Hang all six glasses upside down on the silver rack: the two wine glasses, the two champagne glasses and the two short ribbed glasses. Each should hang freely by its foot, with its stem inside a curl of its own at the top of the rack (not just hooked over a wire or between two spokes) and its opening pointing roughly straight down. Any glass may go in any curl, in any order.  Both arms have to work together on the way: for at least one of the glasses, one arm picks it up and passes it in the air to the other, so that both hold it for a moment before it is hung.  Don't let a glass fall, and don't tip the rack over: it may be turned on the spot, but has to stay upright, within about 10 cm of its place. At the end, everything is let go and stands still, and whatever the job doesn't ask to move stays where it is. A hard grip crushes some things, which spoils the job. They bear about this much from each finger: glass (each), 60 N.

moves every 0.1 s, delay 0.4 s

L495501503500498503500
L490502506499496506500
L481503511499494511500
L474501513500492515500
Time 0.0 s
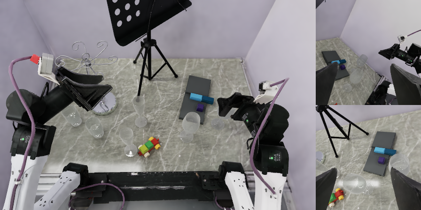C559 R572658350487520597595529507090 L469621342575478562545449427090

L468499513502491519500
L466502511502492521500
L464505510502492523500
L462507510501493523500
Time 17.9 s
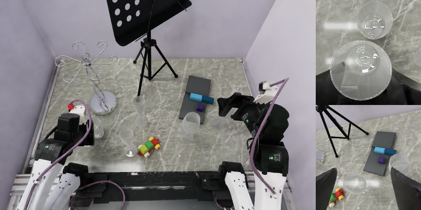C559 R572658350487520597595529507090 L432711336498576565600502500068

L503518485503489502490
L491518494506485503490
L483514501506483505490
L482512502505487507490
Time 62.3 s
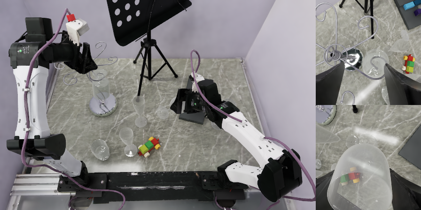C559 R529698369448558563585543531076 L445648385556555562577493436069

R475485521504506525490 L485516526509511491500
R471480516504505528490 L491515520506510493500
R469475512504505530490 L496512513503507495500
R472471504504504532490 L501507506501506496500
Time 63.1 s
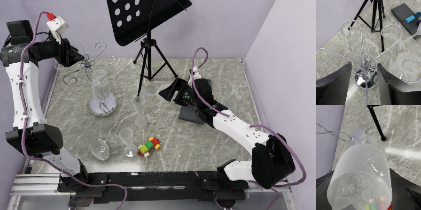C559 R516692380439532572565572523076 L435649396569535563567500426045

R493464478498498532490 L500508501498501498500
R497463475498496532490 L499506501
R499459472499495533490 L498503501
R500457471499493534490
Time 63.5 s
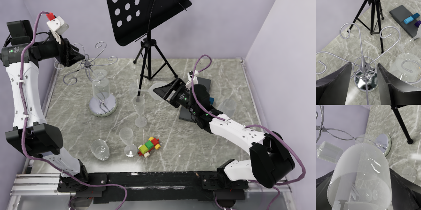C559 R509685377434516573544588521076 L435648396571534561565500424045

R501458471499492533490
R503460470499491532490
R504461471499491530490
R505465475501492525490
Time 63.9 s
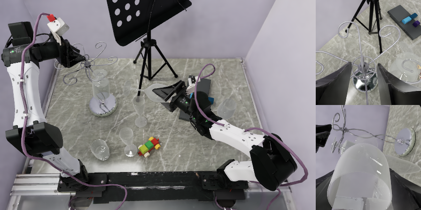C559 R507680371430503572519597515076 L435650396572533560565498424045

R506468478501493522490
R507472480502493520490
R507477481501494517490
R506480482501494515490
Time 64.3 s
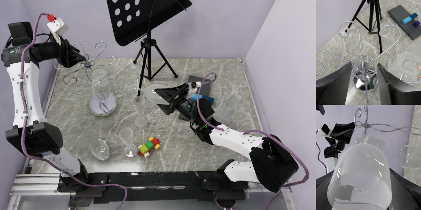C559 R506673366428488569494599510076 L435650396572533560565498424045

R505485485502495512490
R506487485502496511490
R506489486501496510490
R505491486500496510490
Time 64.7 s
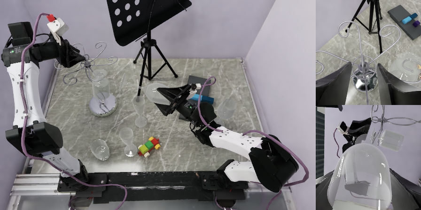C559 R506667362428478566477597508076 L435650396572533560565498424045

R505493488500496508490
R505495490501497506490
R505497493502499504490
R504499494502499503490
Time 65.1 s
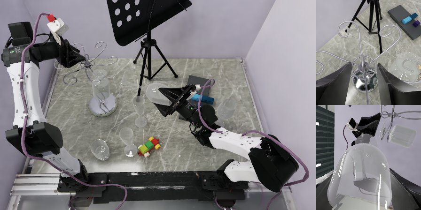C559 R507663360428471563468595507076 L435650396572533560565498424045

R504501494
R503502494
R502502496
R501500497
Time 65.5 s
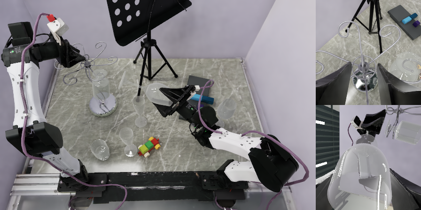C559 R507661359428468562464593506076 L435650396572533560565498424045

R501499498
hold
hold
hold
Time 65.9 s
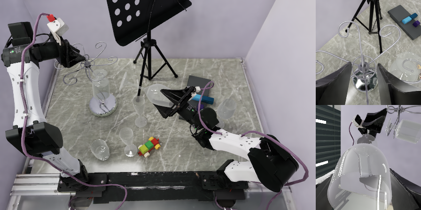C559 R508662357428467561463593506076 L435650396572533560565498424045

hold
hold
hold
L503505503
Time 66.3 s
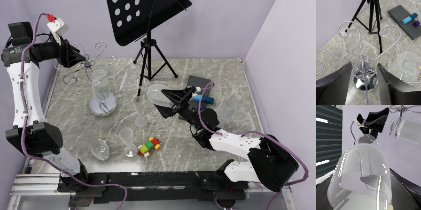C559 R508661357429465561462592507076 L435650396572533560565498424045

L506511506
L509515509
L511512510
L514507509503500500475
L515503509504499500475
L511496505504499500470
L507489503505499501486
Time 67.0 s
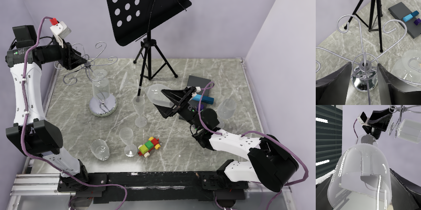C559 R508661357429465561462592507076 L435656398572535560565495424045

L503484501506498501491
L502484501506498501494
L502484501506498501494
L502484501506499501494
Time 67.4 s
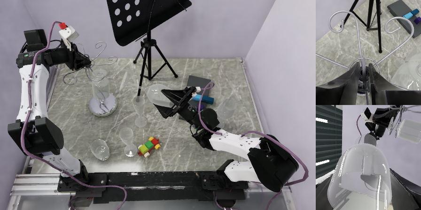C559 R508661357429465561462592507076 L439662400573536558564493423016

L502484500506499501485
L501484500506500501490
L502485499506500501490
L501485499506501501490
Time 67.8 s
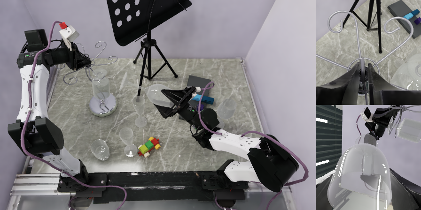C559 R508661357429466561462592507076 L439662401573536558565493424015

L502485498506501501490
L502485498506500500490
L502486497505498500490
L502487497505495500490
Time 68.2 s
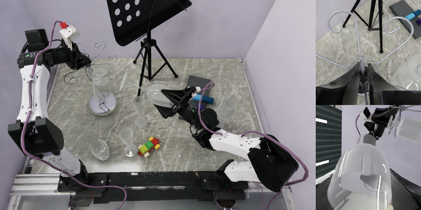C559 R508662357428466561462592507076 L439662401571537560566493425015

L503488497504492499490
L503491498503489498490
L502492499502486497490
L500493501502482497490
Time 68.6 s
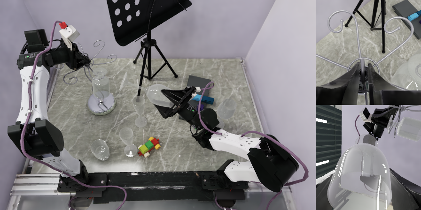C559 R508662357428466561462592507076 L438662401569537562568496427015

L498491503502479498490
L495490504503476499490
L492490506504473499490
L490490507504471499490
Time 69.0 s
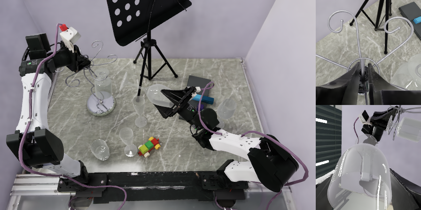C559 R508662357428466561462592507076 L439662399562537569575497434015

L488490508504469499490
L487490509504468500490
L485491509505466500490
L483491508505465500490
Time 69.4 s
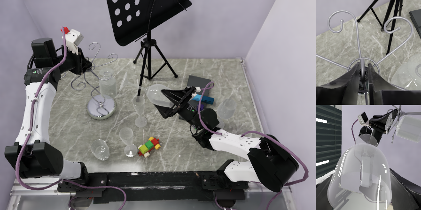C559 R508662357428466561462592507076 L439662396547539579587497450015

L480491508506464501490
L478491508505464501490
L477491508506463501490
L476491507506462502490
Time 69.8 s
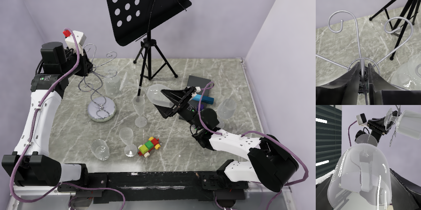C559 R508662357428466561462592507076 L440662395527540588596498472015

L475491505505461502490
L476491503505461502490
L476492503504461502490
L477491503504461502490
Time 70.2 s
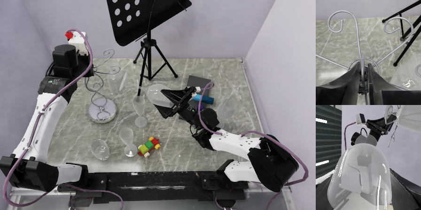C559 R508662357428466561462592507076 L440662394504540592600499496015

L476491503503460503490
L476491500503461504490
L476491498503462504490
L477491496503464505490
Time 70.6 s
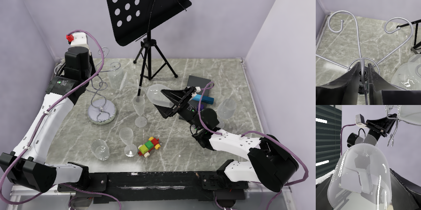C559 R508662357428466561462592507076 L438662392480539590598499522015

L477491494503466506490
L478491493503469506490
L479490492503472507490
L479491493503475508490
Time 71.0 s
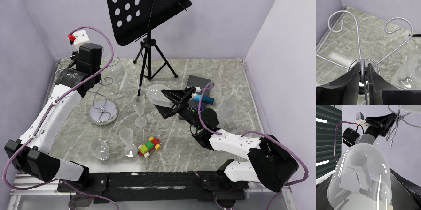C559 R508662357428466561462592507076 L437662392458540582589499546015

L480490493503478509490
L481490494503481510490
L482490495502485510490
L483490496502487511490
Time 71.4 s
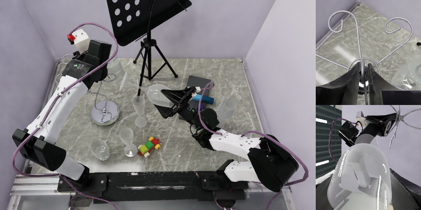C559 R508662357428466561462592507076 L436662391445541572579498562015

L483490497502489511490
L484490498502489512490
L484490499502490512490
L485490498502491511490
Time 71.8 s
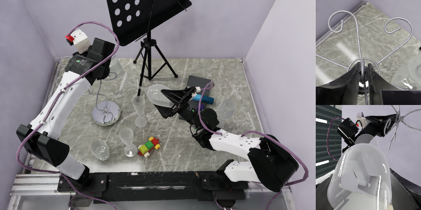C559 R508662357428466561462592507076 L435662390440542568573496568015

L486490496502492510490
L487490495502493508490
L489490496502495507490
L491491497502496505490
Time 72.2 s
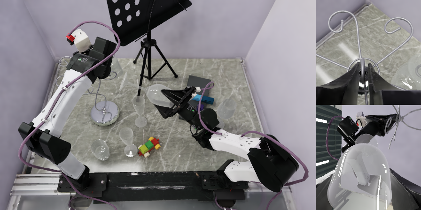C559 R508662357428466561462592507076 L434661391436541566571498570015

L493493498502497504490
L496495499502498503490
L497497500
L499498500
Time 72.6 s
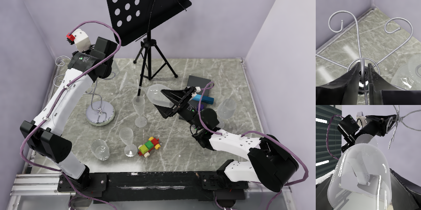C559 R508662357428466561462592507076 L432661390432537563568501573015

hold
hold
hold
hold
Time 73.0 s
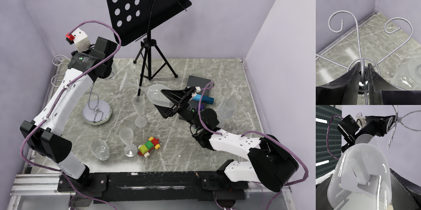C559 R508662357428466561462592507076 L431659390429534562566502575015

hold
hold
hold
L500501498
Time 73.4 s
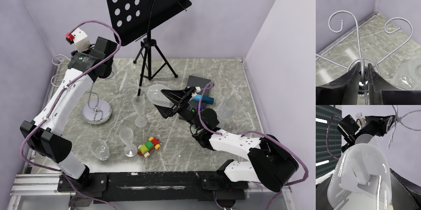C559 R508662357428466561462592507076 L431659390429534562566502575015

L500501498
hold
hold
L499504499
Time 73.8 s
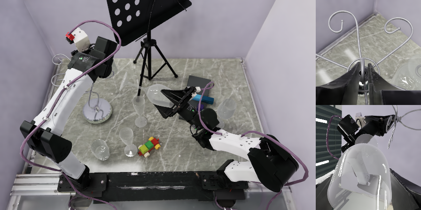C559 R508662357428466561462592507076 L431659390429534562566501575015

L499506499
L499508499
L499507498
L496504497
L494505496
L493505496
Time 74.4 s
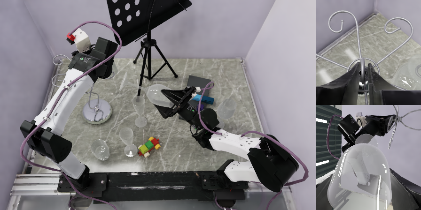C559 R508662357428466561462592507076 L431660390429534562567502575015

L491506496
L493506498
L491506497
L489507497
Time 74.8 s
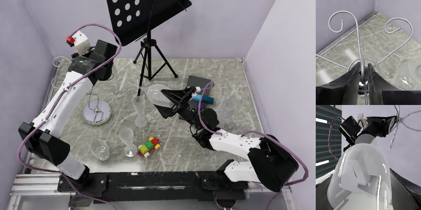C559 R508662357428466561462592507076 L431661389429533563567501574015

L490507498
L492507499497500499490
L496507500496501499490
L498507501497501499490
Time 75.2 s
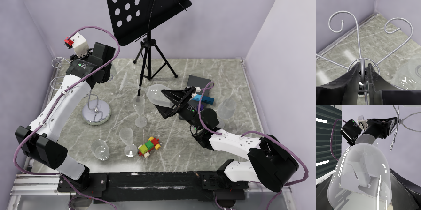C559 R508662357428466561462592507076 L430661388430532563567500574015

L499507501497501499490
L499507501497501499490
L499507501497501499490
L499507501497501499490
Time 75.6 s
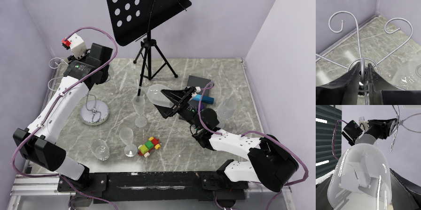C559 R508662357428466561462592507076 L428661387429532563566500575015

L500507501497502499490
L501506501497502499490
L502506500497502499490
L503506501497502500490
L503506500497502500490
L503506500497502500490
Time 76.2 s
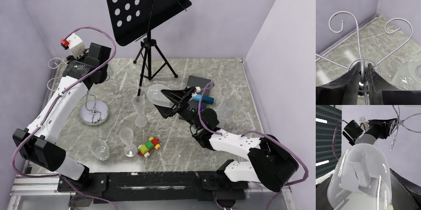C559 R508662357428466561462592507076 L427661387429532562566500575015

L500505499497501500514
L498504498497501500500
L496503497497501500509
L496503498
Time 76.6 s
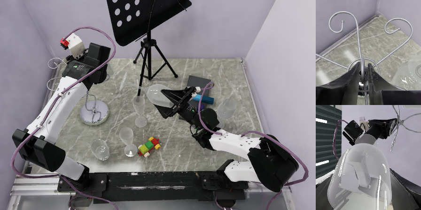C559 R508662357428466561462592507076 L427661388429532563566500575015

L500506500497502499508
L502509502496502499511
L503511503495502499509
L504511503495501499500
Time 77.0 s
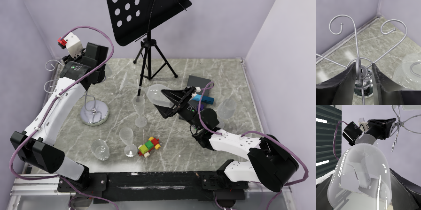C559 R508662357428466561462592507076 L425659386429531563566500575026

L508502499495501499500
L512493496495501499500
L516485493495501499500
L518485491494501499500
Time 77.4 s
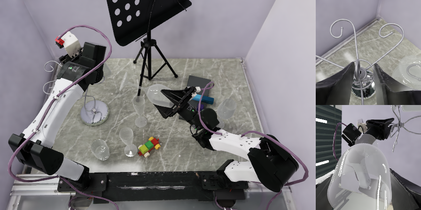C559 R508662357428466561462592507076 L424658386429530563566499575035

L518490489491502498500
L515493488490504497500
L514490490490508493500
L516488493491512489500
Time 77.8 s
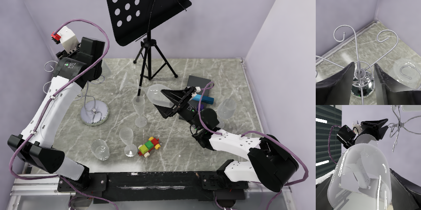C559 R508662357428466561462592507076 L426650385430529565566495575035

L520488500492517484540
L523492505492519483540
L526503507491522483540
L529509507491523483517
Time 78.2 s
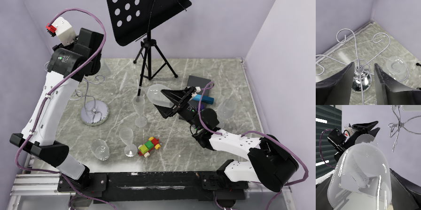C559 R508662357428466561462592507076 L429639382433531568569490572035

L533518503491524482512
L535517499493524481500
L537518493496524479500
L538516490499523477500
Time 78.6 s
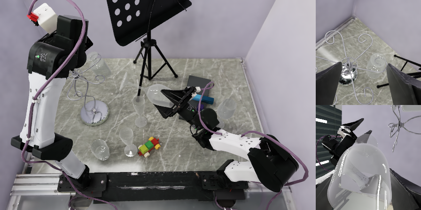C559 R508662357428466561462592507076 L432628382450537578575474561082

L540515488501523475500
L543513490503522474500
L545516492502521473500
L546518493502521472500
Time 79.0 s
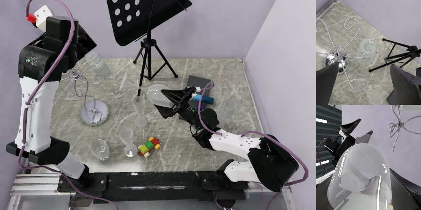C559 R508662357428466561462592507076 L438631379471546584580464547089

L545517493502521472500
L545517492502522472500
L544514491502522472500
L544513491502523472500
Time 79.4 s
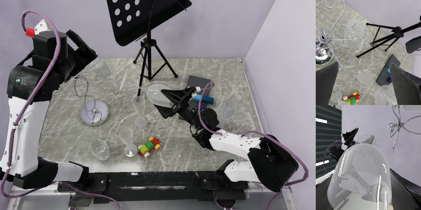C559 R508662357428466561462592507076 L445634372495546589579448531089

L536508496500518478500
L535508497500518479500
L533507498500517480500
L531512498498517481500
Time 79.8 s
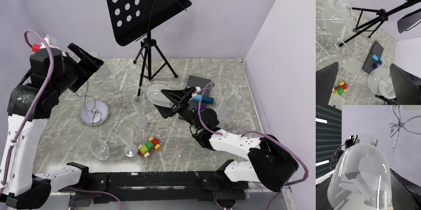C559 R508662357428466561462592507076 L452640367518541589571431517089

L528510497498516482500
L526505498499515483500
L525506499498514485500
L523506499497514486500
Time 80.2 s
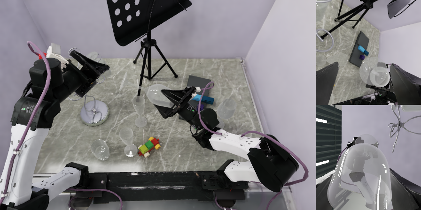C559 R508662357428466561462592507076 L459642364535534588560421507089

L520505500497512488500
L519506501496512489500
L519507500496512489500
L518507500496512489500
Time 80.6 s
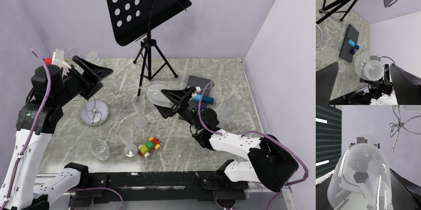C559 R508662357428466561462592507076 L463644363546527585552414499089

L515508500495510491500
L513506500495508493500
L511505500495507494500
L510507501494506495500
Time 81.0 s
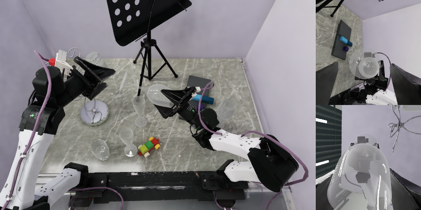C559 R508662357428466561462592507076 L465644362553522582545411495089

L510509501493506496500
L509509502494505497500
L507508502495504498500
L504506501497502499500
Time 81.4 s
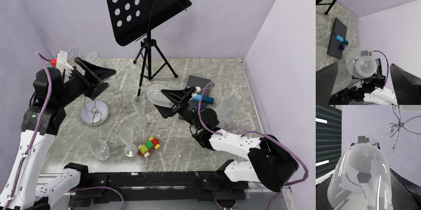C559 R508662357428466561462592507076 L467643362556519581542410492089

L502501499
hold
hold
hold
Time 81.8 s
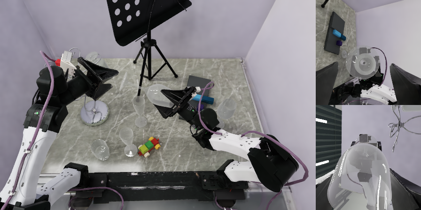C559 R508662357428466561462592507076 L469646363560521577539408495089

L505502501500499500500
L512504503500498499500
L516506505500497499500
L515507507500496499500
L510505510501495499500
L504503511501495499500
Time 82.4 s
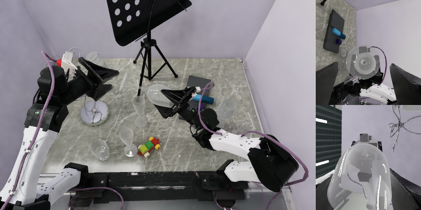C559 R508662357428466561462592507076 L470646362561522577538408496089

L503503510501495499500
L504503509501496500500
L507503508
L508504508
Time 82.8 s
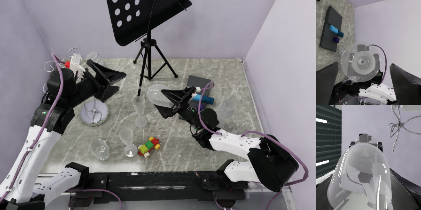C559 R508662357428466561462592507076 L475648362562521576537407496089

L506504508
L503504507
L501503506
L500502505
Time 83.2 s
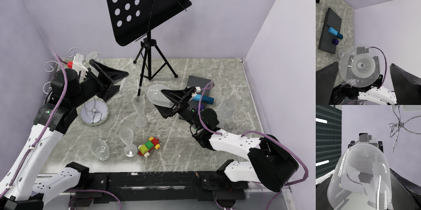C559 R508662357428466561462592507076 L477648363561520577537407496089

L500502504
L500502503500498500465
L500502503499498500465
L500502503499499500473
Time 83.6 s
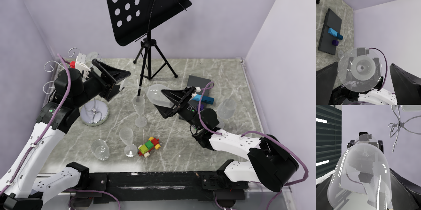C559 R508662357428466561462592507076 L478649364560520577537407496089

L501501502500500500486
L501501502500500500486
L501501501500500500486
hold
